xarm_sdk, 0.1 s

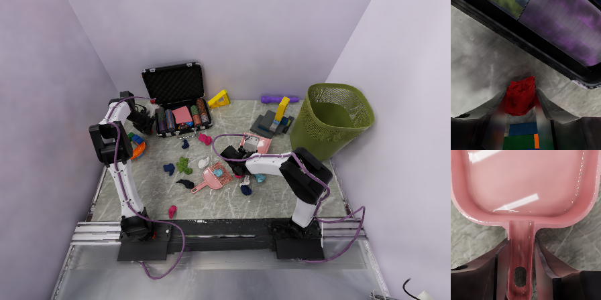R 321 -133 32, 72 -37 -59, -39 -92 10, 27. L 501 390 25, 30 -28 -91, -68 -73 0, 30. Camera -122 7 858, 52 -3 -86, -2 -100 2
right.set_servo_cartesian([320.8, -132.5, 31.8, 169.8, -53.5, -14.7])
right.set_gripper_position(257)
left.set_servo_cartesian([501.0, 390.2, 24.5, 179.9, -24.0, -42.8])
left.set_gripper_position(287)

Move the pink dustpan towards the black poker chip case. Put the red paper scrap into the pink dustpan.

right.set_servo_cartesian([320.8, -132.2, 36.9, 169.8, -52.6, -13.9])
right.set_gripper_position(0)
left.set_servo_cartesian([500.8, 390.4, 24.4, 179.9, -24.0, -42.7])
left.set_gripper_position(0)
